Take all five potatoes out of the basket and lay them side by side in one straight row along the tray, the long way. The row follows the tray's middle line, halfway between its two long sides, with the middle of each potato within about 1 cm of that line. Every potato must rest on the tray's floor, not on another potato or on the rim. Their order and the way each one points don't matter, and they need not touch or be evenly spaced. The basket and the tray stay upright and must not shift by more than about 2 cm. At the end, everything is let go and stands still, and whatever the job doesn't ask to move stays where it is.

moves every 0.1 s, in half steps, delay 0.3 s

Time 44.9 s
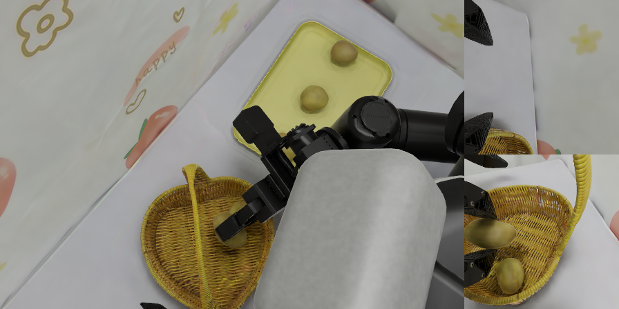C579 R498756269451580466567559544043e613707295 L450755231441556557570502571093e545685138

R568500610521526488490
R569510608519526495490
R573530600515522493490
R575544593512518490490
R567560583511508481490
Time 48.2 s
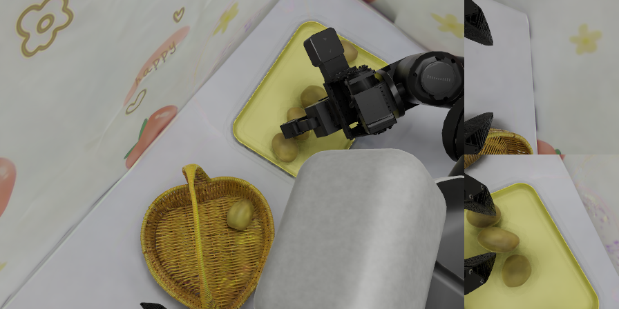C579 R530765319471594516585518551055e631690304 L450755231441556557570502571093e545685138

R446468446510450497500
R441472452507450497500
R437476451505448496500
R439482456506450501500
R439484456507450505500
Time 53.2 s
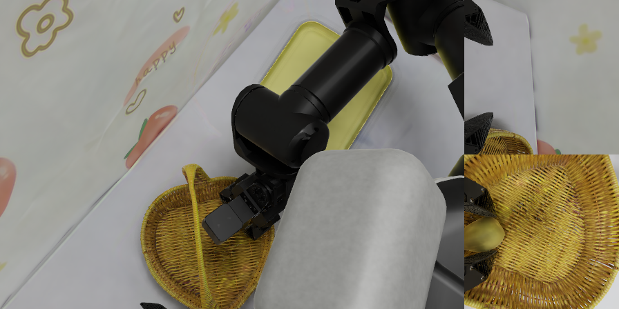C579 R501775274472595485439495579049e567691339 L450755231441556557570502571093e545685138

R491438505494518521490e553480519
R485432517497524528490
R487440526500526528490
R489450534504528527490
R488464548510532525490
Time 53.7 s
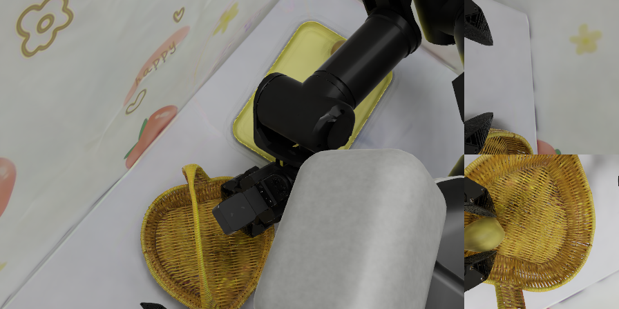C579 R499762276457589486450489586049e575688342 L450755231441556557570502571093e545685138

R490476557515534521490
R490490570519538518490
R492500579522540518490
R494510582523540515490e526534466
R502518578520538512490e523538461
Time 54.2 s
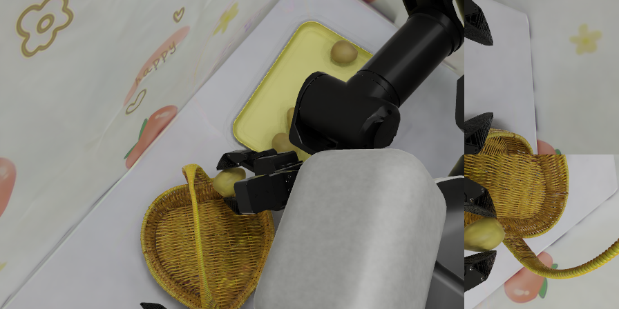C579 R494751290436576511482471594049e589687342 L450755231441556557570502571093e545685138

R501516568517534512490
R504516559513530510490
R503512542508522507490
R504510533507516505490
R501504517505508503490e515514480
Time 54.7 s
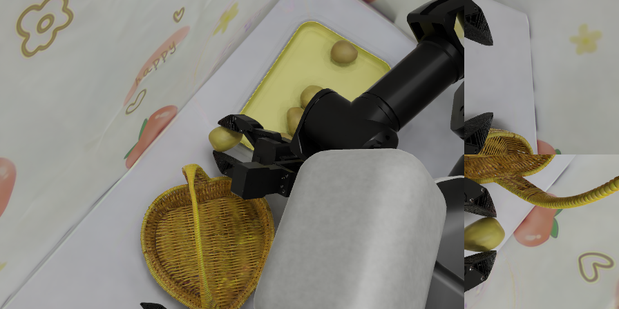C579 R492753311436561547519454586049e594694335 L450755231441556557570502571093e545685138

R504504505e513510484
hold
hold
hold
R498498504497504503490e503500497
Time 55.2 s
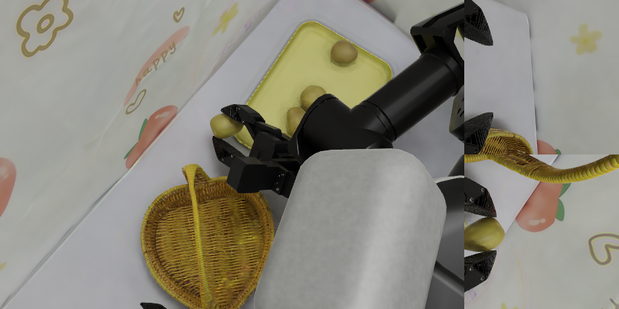C579 R493755316439557555529450582049e595697331 L450755231441556557570502571093e545685138

R500500516493512508490e508502494
R505506532490526510490e514506486
R516514551487536513490e521510478
R524518565487544518490e530510473
R540522578487550518490e533510468
R554524583488554517490e535510467
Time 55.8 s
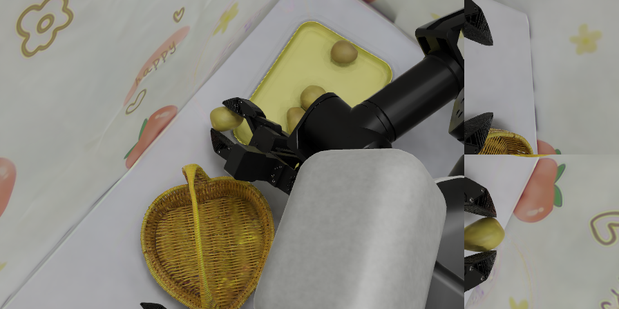C579 R493755321443556560543458580049e597698329 L450755231441556557570502571093e545685138

R566524585491554518490e533508468
R573526578493550516490e535504470
R574522566496542511490e530502473
R561516551499532508490e523500481
R541510531499520506490e516500487
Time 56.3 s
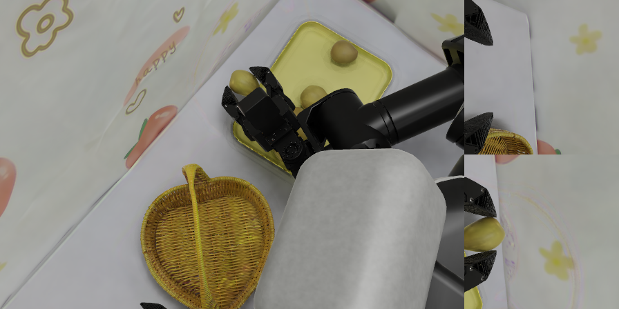C579 R504759341464554576581478554049e605700322 L450755231441556557570502571093e545685138

R519508511498508501490e506500495
R504504502
R503502500
hold
hold
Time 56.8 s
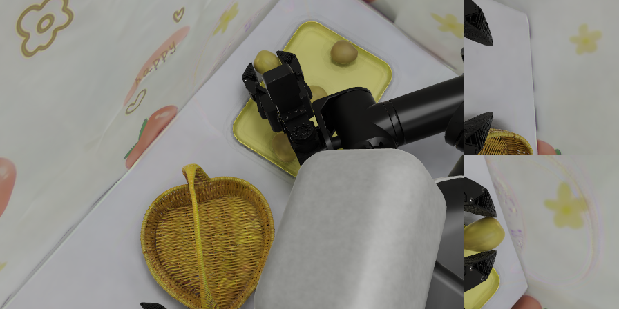C579 R514762350476554581591484537049e610700318 L450755231441556557570502571093e545685138

R506502501497502500490
R510502502496506501490
R519500505490510503490
R529504505484514505490e525498477
R541504506478520505490e531496472
R551508503473524504490
R557504503468528505490
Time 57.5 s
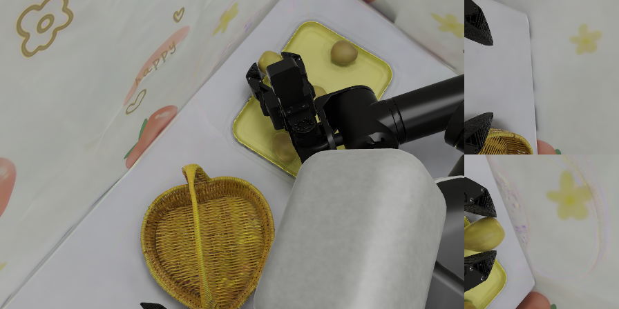C579 R517763351480558579594487533049e611699318 L450755231441556557570502571093e545685138

R564506503465530505490
R562508501465530505490e538474493
R564512500464528503490e538472493
R560516498467526504490
R552516501473524504490
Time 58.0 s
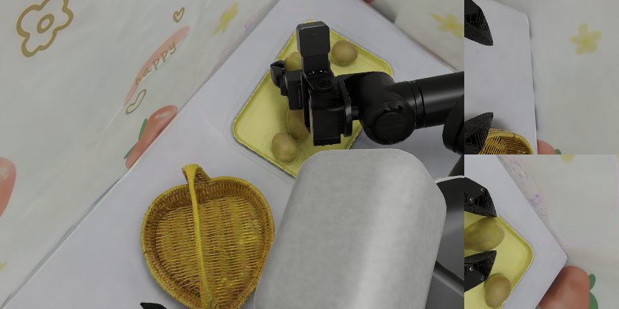C579 R531765351494579561599498511049e619695316 L450755231441556557570502571093e545685138

R542520497477518503490
R534522498483514501490
R527522499489510499490
R517522499492506499490e503488510
R507512499e502490512
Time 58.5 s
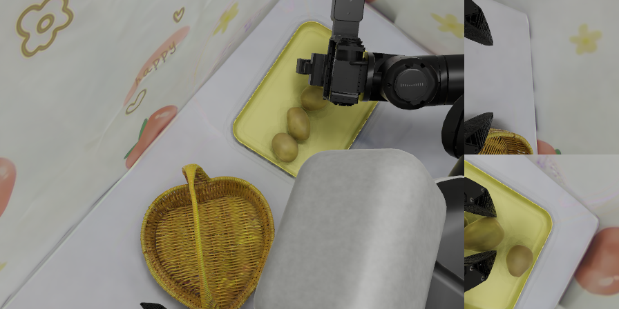C579 R544771349502593538600502491049e626689315 L450755231441556557570502571093e545685138

R504504502
hold
hold
Re503516475
Re503532449
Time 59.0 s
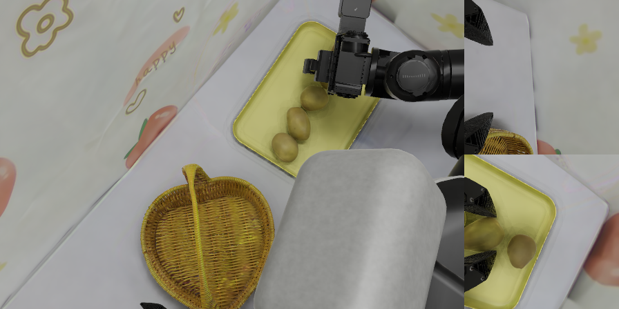C579 R547774349504594533599501486049e627688315 L450755231441556557570502571093e545685138

Re499538439
Re496538434
Re489542426
R506500501
R507500499
R507502499
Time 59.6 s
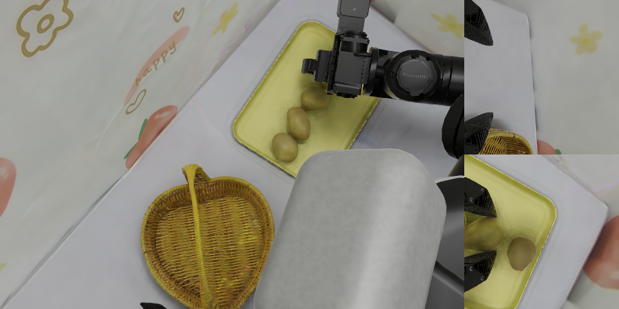C579 R546774349503594533599501487049e626693306 L450755231441556557570502571093e545685138

R503502497
hold
hold
hold
hold
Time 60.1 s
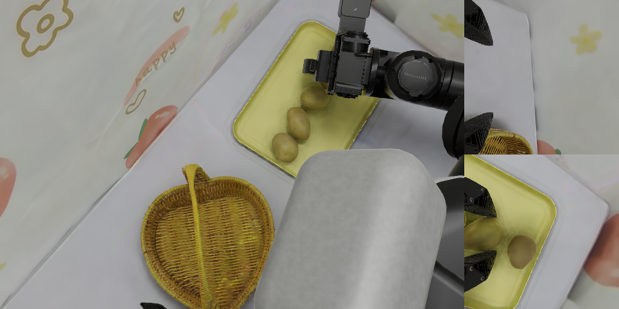C579 R547774349503595533599501487049e626696301 L450755231441556557570502571093e545685138

hold
hold
hold
R501508502
R503516503
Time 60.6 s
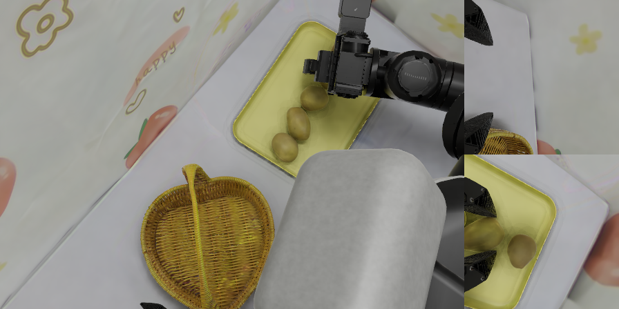C579 R547774349504594533599501487049e625697300 L450755231441556557570502571093e545685138

R501512502500500500514
R499504498498500501514
R497502497498500501511
R500502497500500500505
hold
hold
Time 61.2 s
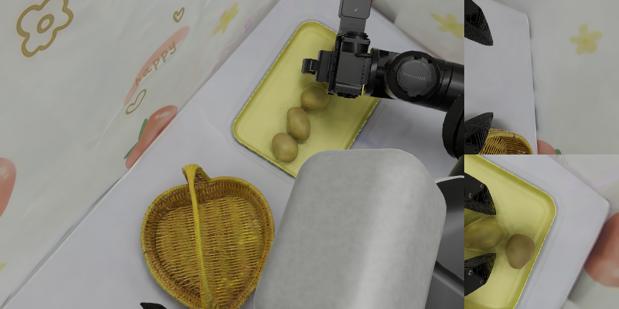C579 R547776349504594533599501486058e625697300 L450755231441556557570502571093e545685138

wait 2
R499486496503498500500
R501470494507496499500
R502464493519492498500
R504464492529488497500
R502468478535484495500
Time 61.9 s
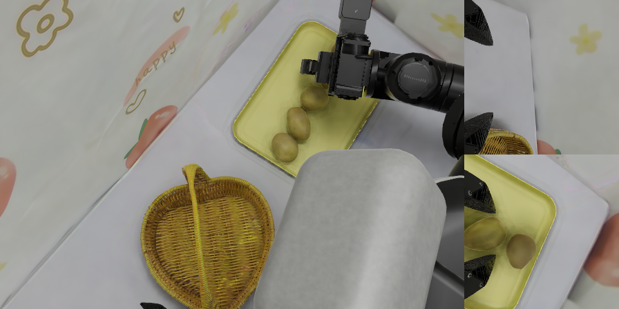C579 R547774349503594534599501487061e626697299 L450755231441556557570502571093e545685138

R503470475539482494500
R500470464538480487500
R501470460539480479500
R494474454521474472500e496508467
R493480449504470466500e498506481
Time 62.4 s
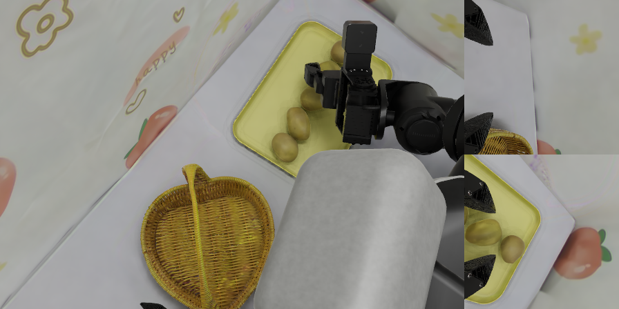C579 R548764348501577563600498500061e630694292 L450755231441556557570502571093e545685138

R493474459488478482500
R492480458474486493500
R497478464480494498500e500502472
R495480465487498500500e495510443
R500492477493502501500
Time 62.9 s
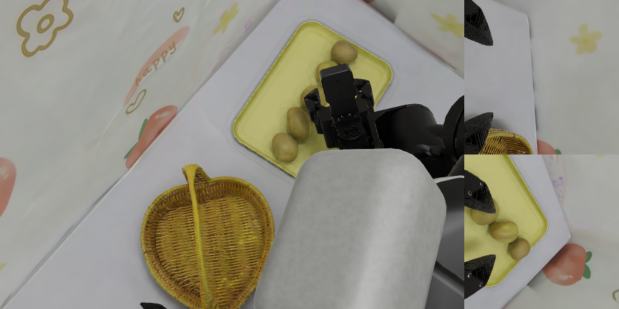C579 R547759335502574568595477522061e630695287 L450755231441556557570502571093e545685138

R500494497
hold
hold
hold
hold
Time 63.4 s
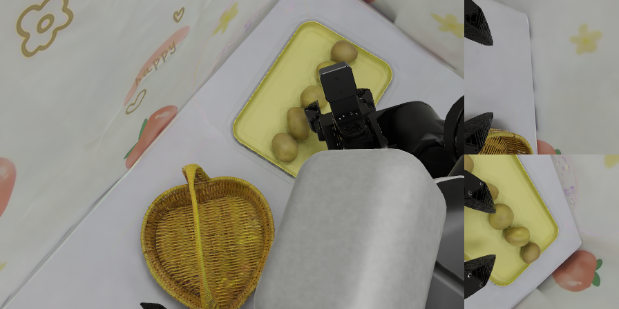C579 R546756329501579561594479525061e630696282 L450755231441556557570502571093e545685138

hold
hold
hold
hold
hold
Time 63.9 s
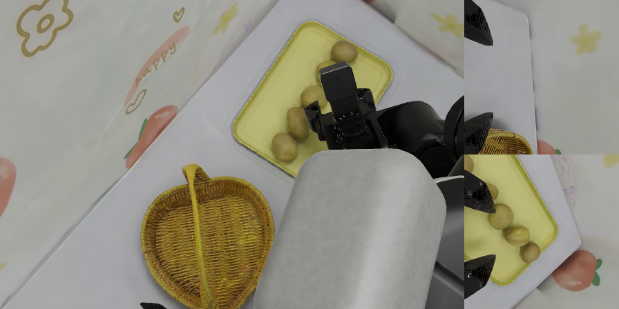C579 R546756329501579561594479525061e630695282 L450755231441556557570502571093e545685138

hold
hold
hold
hold
hold
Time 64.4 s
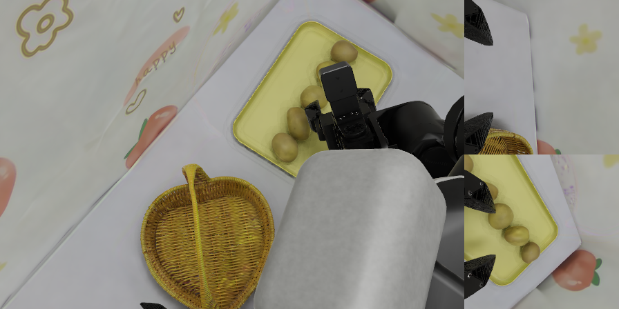C579 R546756329501579561594479525061e630695282 L450755231441556557570502571093e545685138

done
